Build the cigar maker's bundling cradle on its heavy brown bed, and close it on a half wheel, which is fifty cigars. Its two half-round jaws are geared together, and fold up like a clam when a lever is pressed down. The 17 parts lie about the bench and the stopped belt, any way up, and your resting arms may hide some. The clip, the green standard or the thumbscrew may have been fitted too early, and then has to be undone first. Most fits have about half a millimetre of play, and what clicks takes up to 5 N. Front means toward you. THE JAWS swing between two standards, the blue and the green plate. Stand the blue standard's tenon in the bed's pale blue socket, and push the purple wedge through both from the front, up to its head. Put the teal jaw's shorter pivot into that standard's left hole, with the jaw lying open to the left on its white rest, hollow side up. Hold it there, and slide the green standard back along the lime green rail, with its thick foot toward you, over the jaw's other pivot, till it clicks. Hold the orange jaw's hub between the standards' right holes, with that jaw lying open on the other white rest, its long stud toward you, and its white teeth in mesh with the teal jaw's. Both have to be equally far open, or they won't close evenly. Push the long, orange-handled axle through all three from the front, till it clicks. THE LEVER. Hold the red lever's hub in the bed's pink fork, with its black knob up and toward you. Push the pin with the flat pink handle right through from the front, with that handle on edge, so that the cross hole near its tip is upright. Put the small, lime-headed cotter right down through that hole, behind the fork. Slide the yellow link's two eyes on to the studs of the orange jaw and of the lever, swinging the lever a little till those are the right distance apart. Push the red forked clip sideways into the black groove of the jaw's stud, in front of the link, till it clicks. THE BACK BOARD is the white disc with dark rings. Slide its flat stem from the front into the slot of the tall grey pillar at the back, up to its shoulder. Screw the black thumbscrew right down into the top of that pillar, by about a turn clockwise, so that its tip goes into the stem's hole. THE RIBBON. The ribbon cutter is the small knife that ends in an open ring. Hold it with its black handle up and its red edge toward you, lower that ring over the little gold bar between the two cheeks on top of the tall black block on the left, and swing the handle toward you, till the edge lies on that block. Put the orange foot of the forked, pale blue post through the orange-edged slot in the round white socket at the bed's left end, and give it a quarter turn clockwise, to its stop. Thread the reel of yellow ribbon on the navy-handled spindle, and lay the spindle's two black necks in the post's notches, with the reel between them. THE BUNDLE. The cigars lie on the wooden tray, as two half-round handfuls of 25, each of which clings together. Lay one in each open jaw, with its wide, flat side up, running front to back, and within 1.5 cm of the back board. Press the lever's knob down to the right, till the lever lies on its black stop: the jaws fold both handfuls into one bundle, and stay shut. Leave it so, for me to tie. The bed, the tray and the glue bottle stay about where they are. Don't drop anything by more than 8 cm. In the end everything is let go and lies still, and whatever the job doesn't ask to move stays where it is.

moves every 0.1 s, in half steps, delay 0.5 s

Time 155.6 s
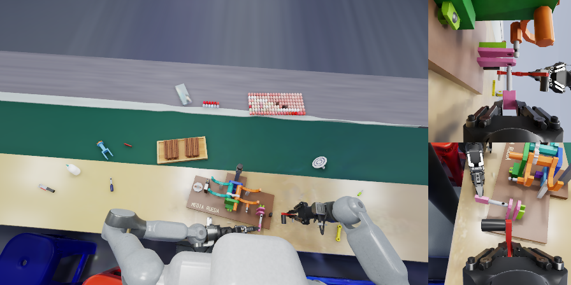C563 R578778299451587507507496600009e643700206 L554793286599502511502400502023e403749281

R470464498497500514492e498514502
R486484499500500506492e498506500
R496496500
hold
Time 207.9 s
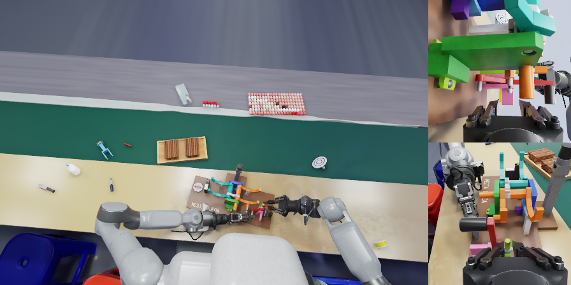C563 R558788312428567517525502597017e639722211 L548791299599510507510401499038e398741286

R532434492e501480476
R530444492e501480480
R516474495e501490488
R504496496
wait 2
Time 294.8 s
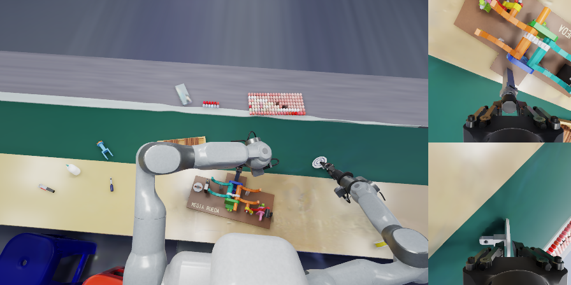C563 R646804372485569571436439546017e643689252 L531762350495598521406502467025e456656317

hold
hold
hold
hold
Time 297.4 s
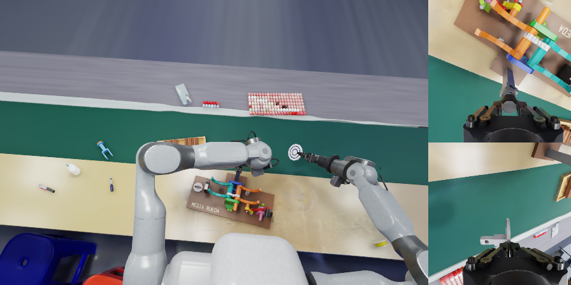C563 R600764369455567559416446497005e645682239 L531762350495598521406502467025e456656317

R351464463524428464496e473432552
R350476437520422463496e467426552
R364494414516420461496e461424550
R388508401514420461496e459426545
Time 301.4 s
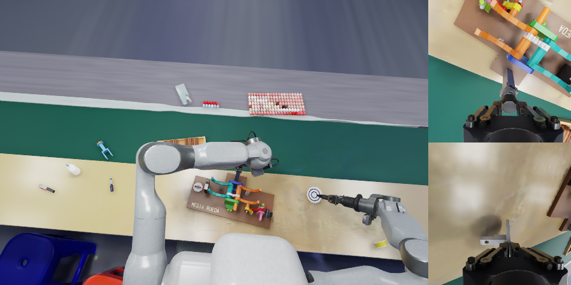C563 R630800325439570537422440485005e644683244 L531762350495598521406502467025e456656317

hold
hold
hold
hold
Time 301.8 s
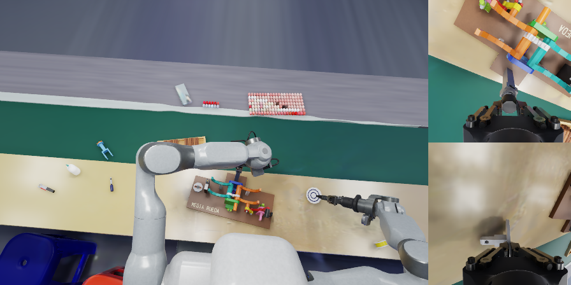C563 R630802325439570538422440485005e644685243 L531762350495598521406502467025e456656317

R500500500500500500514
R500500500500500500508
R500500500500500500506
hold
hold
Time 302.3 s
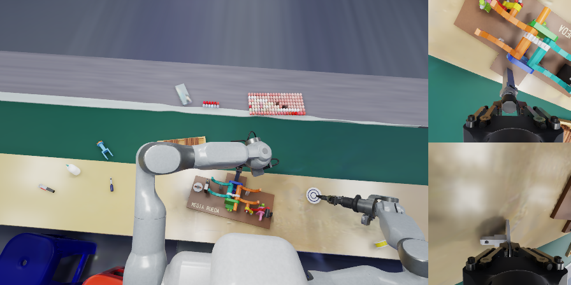C563 R630803325439570537422440485005e644685244 L531762350495598521406502467025e456656317

hold
hold
hold
hold
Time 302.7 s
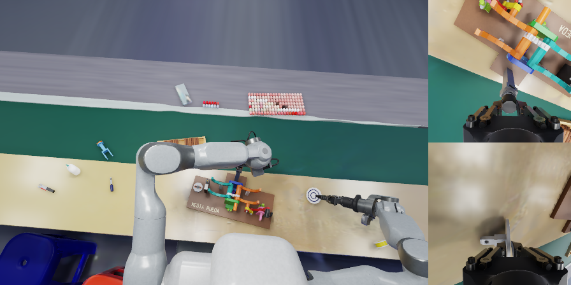C563 R630803325439570537422440485012e644685244 L531762350495598521406502467025e456656317

hold
R513486491
R525470484
R533466478492494498500
R533466478486488497500
R527480480480482493500e487480553
R517492481475480491500e482484571
R503506490482486495500
R496512498492492497500
R492514497
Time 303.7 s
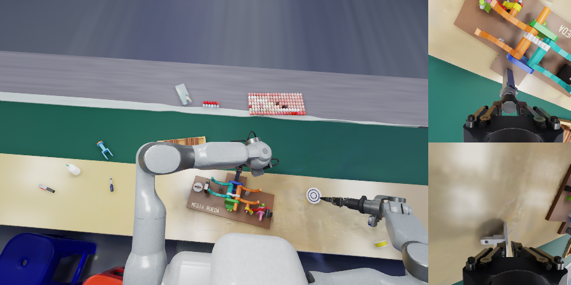C563 R634798321438571533422439486012e644683243 L531762350495598521406502467025e456656317

R492510500498498500500
R490508503
R492508502498498500500
R492508500
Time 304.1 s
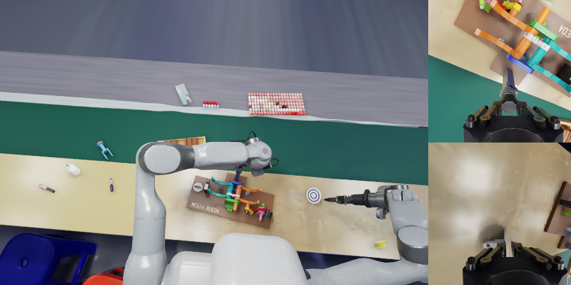C563 R637796318438576517422439485012e642680253 L531762350495598521406502467025e456656317

R494504502
R496502502
hold
hold
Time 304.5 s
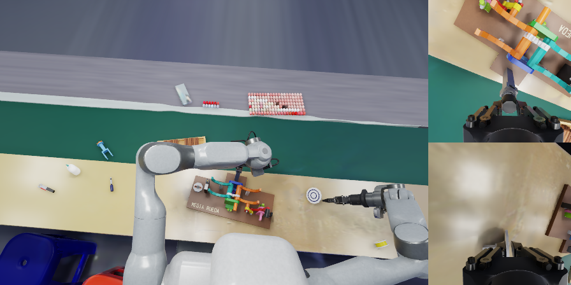C563 R635798318438577515422439485012e641681255 L531762350495598521406502467025e456656317

hold
hold
hold
hold
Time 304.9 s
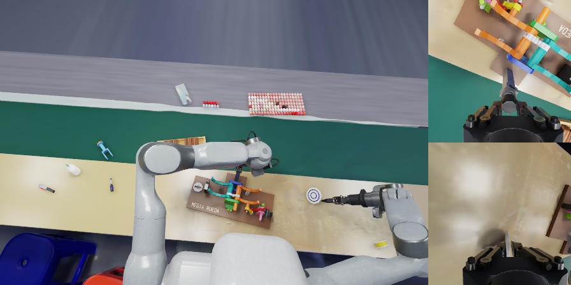C563 R635799318438577514422439485012e641681256 L531762350495598521406502467025e456656317

hold
R488514503500498498500
R480526503
R474528502
R484518499
R486514499
R488514503
R486514501
R490512499
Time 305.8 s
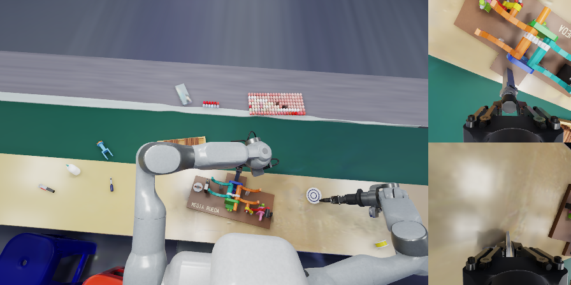C563 R633802319438577514421440484012e641682257 L531762350495598521406502467025e456656317

R490510499
R492506500
R492506500
R492508500
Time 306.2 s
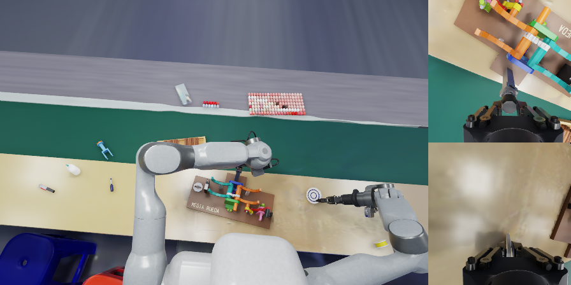C563 R630805319438577514421440485012e640683258 L531762350495598521406502467025e456656317

R492508498
R494504498
hold
hold
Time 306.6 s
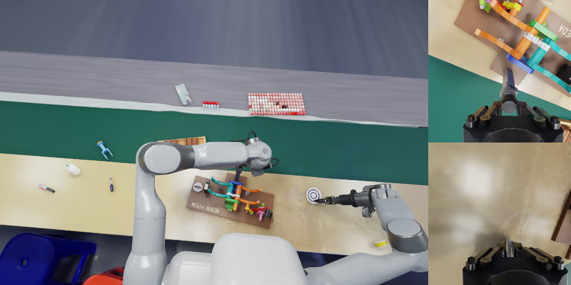C563 R629807319438577514421440485012e640684259 L531762350495598521406502467025e456656317

hold
R500500500500498502488
R500500500500498500488
R502502500498500500494
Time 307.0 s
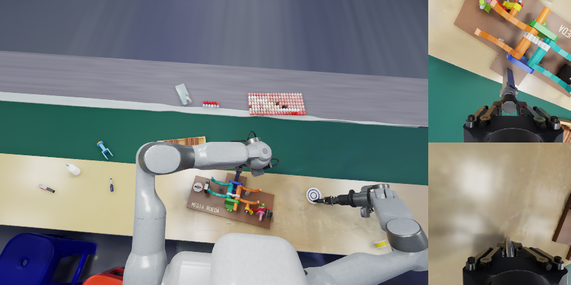C563 R628808319438577514421440485012e640684259 L531762350495598521406502467025e456656317

hold
hold
hold
hold
hold
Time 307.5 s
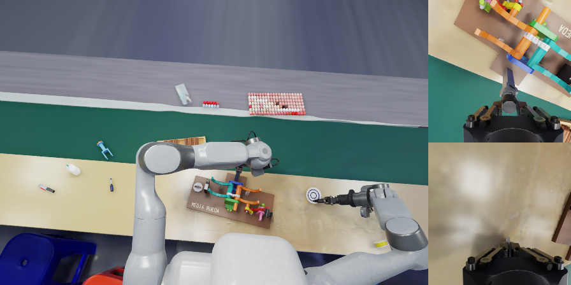C563 R628808319438577513422440484005e640684260 L531762350495598521406502467025e456656317

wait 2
R489490511502498500496e500494500
R458464535504492502496e494478506
R414422563508482503496e489456513
R377380586514472503496e481432515
R355344587518466501496e475412512
R350322571518462495496e470396502
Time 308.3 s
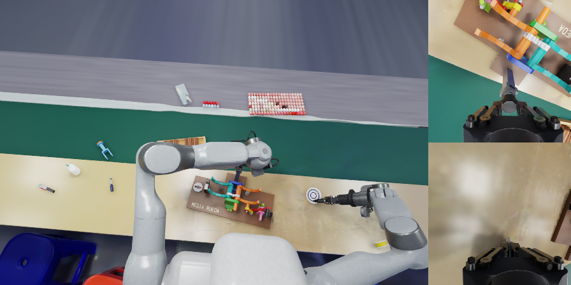C563 R627808320437577513422439484005e640683261 L531762350495598521406502467025e456656317

R358316545519460489496e465390488
R375324520521460485496e464390472
R398344496519464479496e464398462
R425372481517470477496e467412456
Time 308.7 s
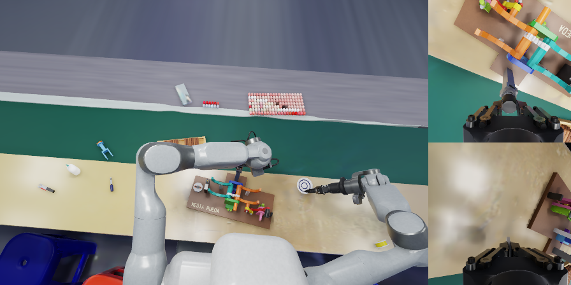C563 R610792331435575509426439472005e637675262 L531762350495598521406502467025e456656317

R448404477515478481496e473432458
R473442484509488487496e482458469
R491478491504494494496e493482486
R500496496
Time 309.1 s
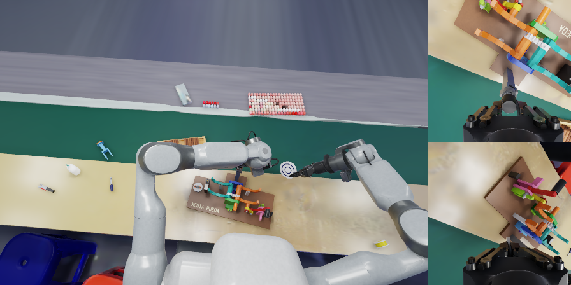C563 R585759338440580501432449447005e631655259 L531762350495598521406502467025e456656317

hold
hold
hold
hold
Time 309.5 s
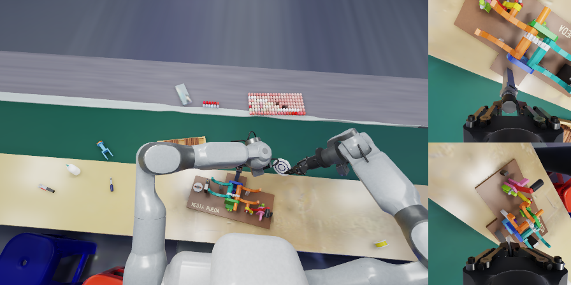C563 R575743335448586501434461436005e626644253 L531762350495598521406502467025e456656317

hold
hold
R508514502498504502496e504508504
R531554508493512510496e517534517
R565612508485526521496e534570530
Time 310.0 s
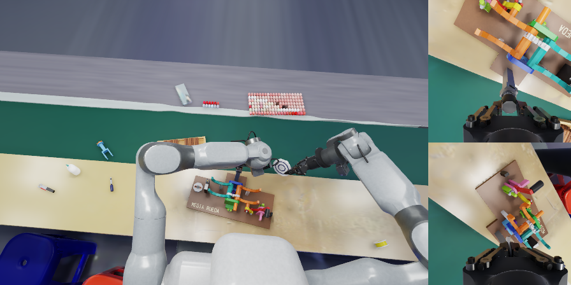C563 R576743334449586501434461435005e627644253 L531762350495598521406502467025e456656317

R604670492480538525496e548602531
R634710460475546522496e551618521
R652724423473550516496e548620505
R654710394474546508496e541610489
R635672387478538501496e531588482
R589608414486524499496e519554483
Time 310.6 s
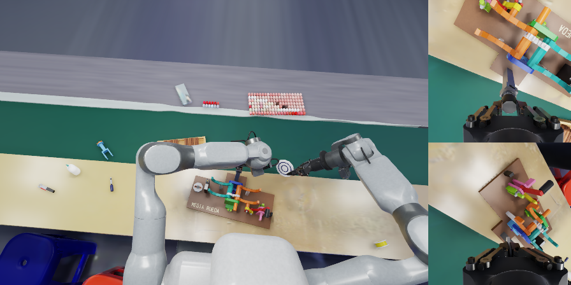C563 R583756336442581502432453443005e630652256 L531762350495598521406502467025e456656317

R537546458494512500496e509524489
R508510494
hold
hold
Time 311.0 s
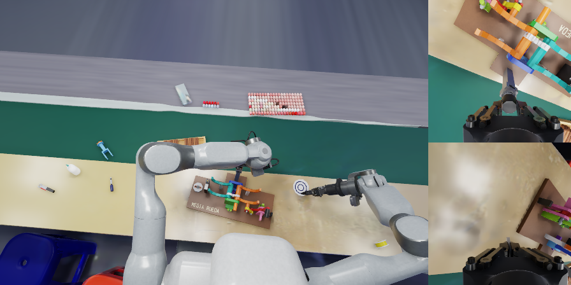C563 R611795322437577509424441473005e638671258 L531762350495598521406502467025e456656317

hold
hold
hold
hold
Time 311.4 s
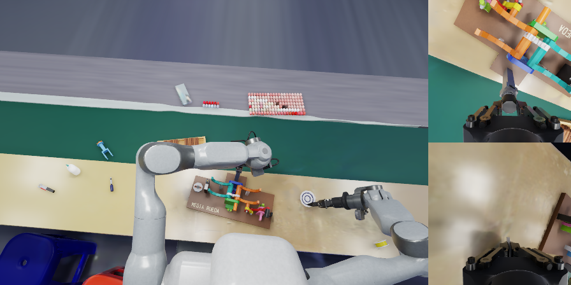C563 R618805314438577510422440481005e640677256 L531762350495598521406502467025e456656317

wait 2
R502500498
R502500496502500500496
R502506496e509512477
R502510496e509516479
R500510498
R502512496
R502514496
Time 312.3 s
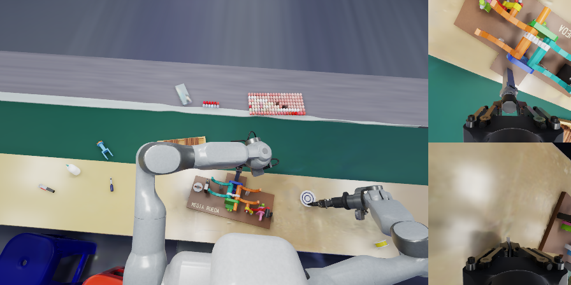C563 R618805315437577511423440481005e640678256 L531762350495598521406502467025e456656317

R502514498
R502508500
hold
hold
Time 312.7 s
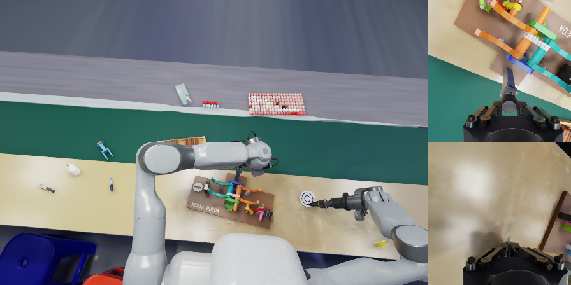C563 R618806314437577511423439481005e642680253 L531762350495598521406502467025e456656317

hold
hold
R500500500500500500516
R500500500500500500516
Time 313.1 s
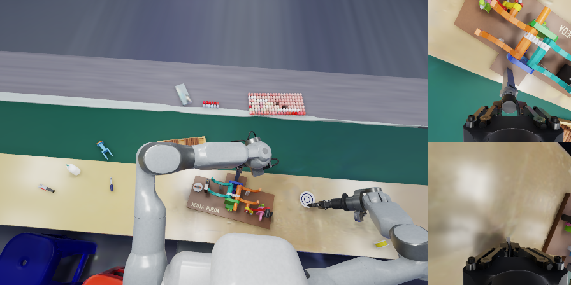C563 R619808314437577511423439481005e641681254 L531762350495598521406502467025e456656317

R500500500500500500513
hold
hold
hold
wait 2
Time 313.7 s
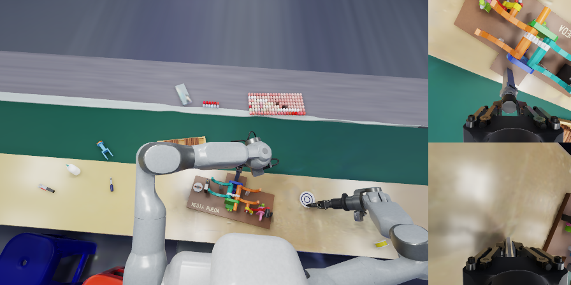C563 R619808314437577511423440481015e641681254 L531762350495598521406502467025e456656317

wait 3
R514482503e500494496
R549438507502498500500e499478488
R589386511e499462478
R613352511e498454470
R605352510502502496500e498458468
R574394505e499472476
R534452504e499486488
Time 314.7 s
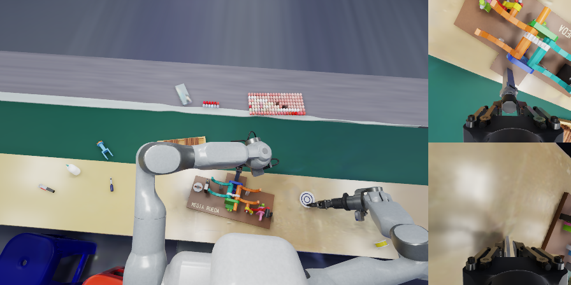C563 R620805314436576511423439481018e641679253 L531762350495598521406502467025e456656317

R510490497
R502502494
R500502496
R500502496
